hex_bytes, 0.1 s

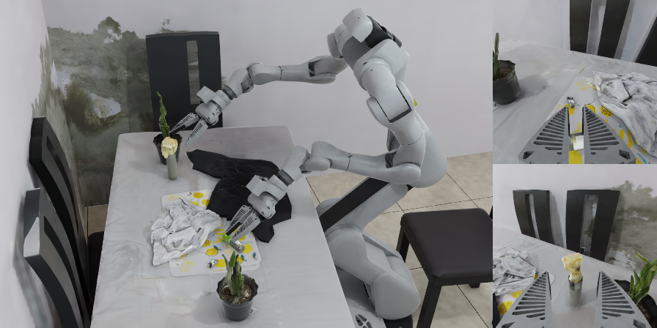R -253 1116 1817, -71 46 -53, -60 0 80, 91. L -46 1207 1355, -68 61 -41, -52 0 86, 26. Camera 1294, 0 56 83, 100 0 0

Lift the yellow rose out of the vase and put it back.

8037FF7E880080080038F800800800800800800C75
